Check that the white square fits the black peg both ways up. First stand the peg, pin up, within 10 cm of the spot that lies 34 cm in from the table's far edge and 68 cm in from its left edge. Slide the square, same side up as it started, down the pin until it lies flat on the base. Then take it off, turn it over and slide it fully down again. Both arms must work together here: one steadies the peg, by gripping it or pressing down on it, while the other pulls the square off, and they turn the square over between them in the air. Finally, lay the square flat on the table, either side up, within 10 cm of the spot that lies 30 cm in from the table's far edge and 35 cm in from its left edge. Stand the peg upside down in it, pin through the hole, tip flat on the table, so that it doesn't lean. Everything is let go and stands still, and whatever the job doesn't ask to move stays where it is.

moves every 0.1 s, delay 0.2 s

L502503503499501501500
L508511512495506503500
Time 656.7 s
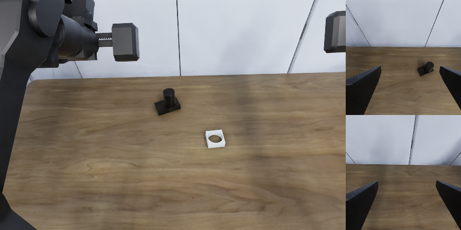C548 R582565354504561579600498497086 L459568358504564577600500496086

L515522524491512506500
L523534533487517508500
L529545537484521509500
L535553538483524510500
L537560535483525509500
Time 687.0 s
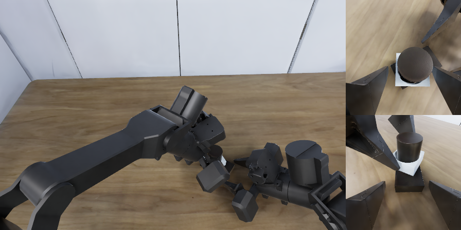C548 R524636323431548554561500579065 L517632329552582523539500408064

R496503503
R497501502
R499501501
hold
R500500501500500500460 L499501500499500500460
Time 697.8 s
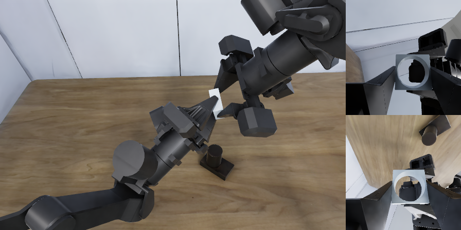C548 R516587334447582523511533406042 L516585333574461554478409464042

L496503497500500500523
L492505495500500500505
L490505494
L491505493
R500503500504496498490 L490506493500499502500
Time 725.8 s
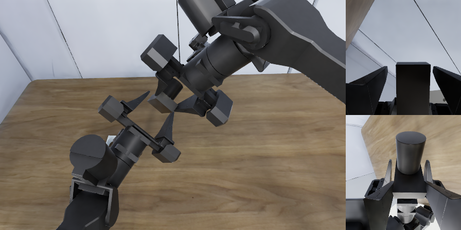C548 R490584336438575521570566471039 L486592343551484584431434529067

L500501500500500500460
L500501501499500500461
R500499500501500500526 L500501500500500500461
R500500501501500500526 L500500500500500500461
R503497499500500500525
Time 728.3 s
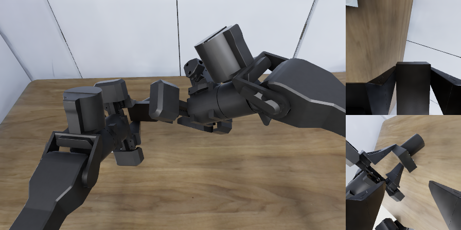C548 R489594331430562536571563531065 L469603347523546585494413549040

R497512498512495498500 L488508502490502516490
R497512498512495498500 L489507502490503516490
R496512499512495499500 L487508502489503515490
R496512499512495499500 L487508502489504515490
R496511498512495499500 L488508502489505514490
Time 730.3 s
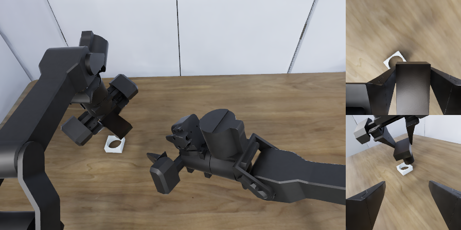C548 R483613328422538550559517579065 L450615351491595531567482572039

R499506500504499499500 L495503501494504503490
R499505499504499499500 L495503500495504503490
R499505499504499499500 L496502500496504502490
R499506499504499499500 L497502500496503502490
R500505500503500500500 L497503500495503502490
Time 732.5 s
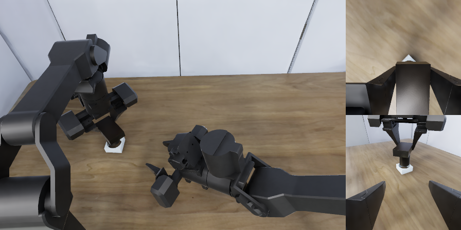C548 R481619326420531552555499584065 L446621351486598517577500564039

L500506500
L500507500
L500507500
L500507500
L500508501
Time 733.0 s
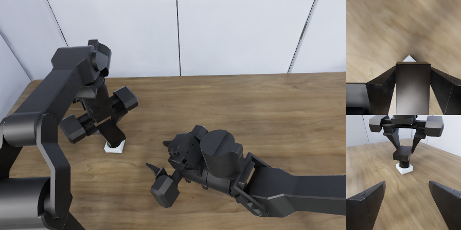C548 R481619326420531552555499584065 L446624351486598517577500564039

L500506500
L500504500
R500500500500500500521 L500502500
R500500500500500501521
R500500500500500500510 L500501500500500500540
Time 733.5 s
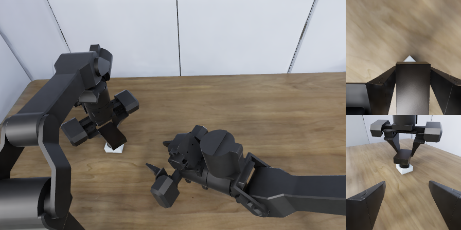C548 R481619326420531552555499584075 L446626351486598517577500564039

L500501500500500500540
L500496499500500500540
L500490499500500500525
L500487500502500500500
L500487500
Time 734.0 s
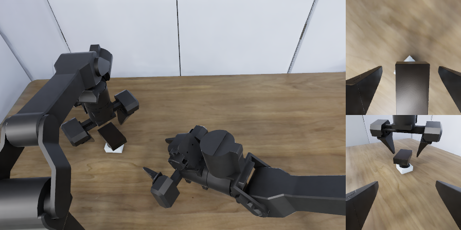C548 R481619326420531552555500584086 L446625351486598517577500564084

L500492500
L500493500502500500500
L501492500504500500500
L501492499504500500500
L501493500504500500500
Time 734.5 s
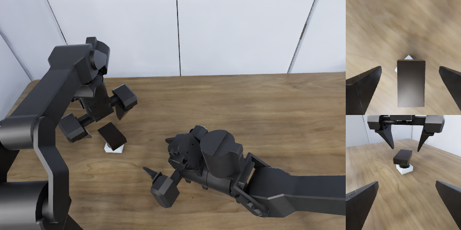C548 R481619326420531552555500584086 L446620351486597520577498564084

L500493499504500500500
L500493500504500500500
L500494499
L501495499503500500500
L501495500503500500500
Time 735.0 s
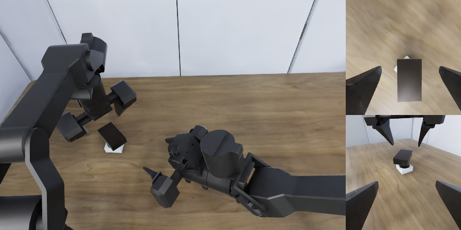C548 R481619326420531552555500584086 L447617351486596526577494563084

L501495500503500500500
L501496500
L500496500503500500500
L500496500
L500496500502500500500
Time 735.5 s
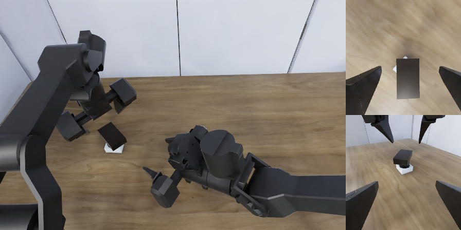C548 R481619326420531552555500584086 L447615351486594530577491563084

L501495500503500500500
L501495499
L500496499502500500500
L500496500503500500500
L501496500
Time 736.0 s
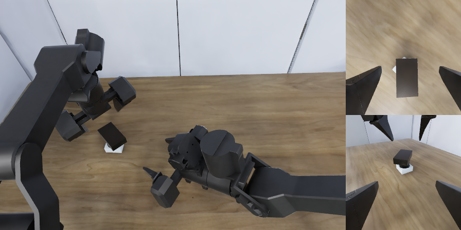C548 R481619326420531552555500584086 L447613350486593534577489562084

L501498500
hold
hold
hold
hold
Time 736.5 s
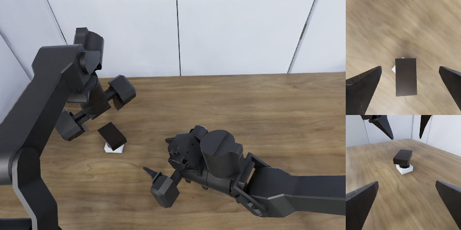C548 R481619326420531552555500584086 L447612350486592536578488562084

hold
hold
hold
hold
hold
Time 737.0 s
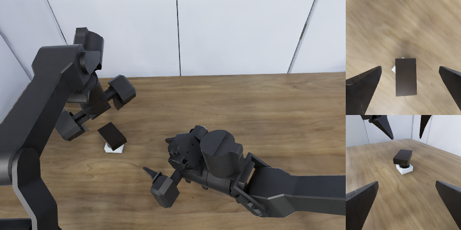C548 R481619326420531552555500584086 L447612350486592536577488562084

hold
hold
hold
hold
hold
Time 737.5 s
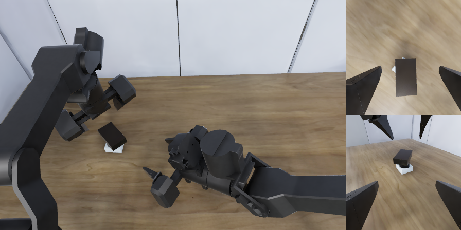C548 R481619326420531552555500584086 L447612350486592536577488562084

done
